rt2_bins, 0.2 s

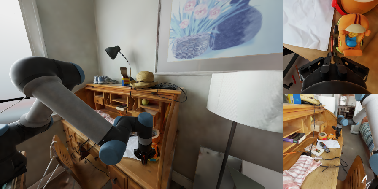R 430 -552 26, 5 4 -100, 53 -85 -1, 7. Camera 93 -732 509, 84 50 -21, 51 -86 0

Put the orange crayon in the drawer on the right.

0 123 128 140 128 128 129 255
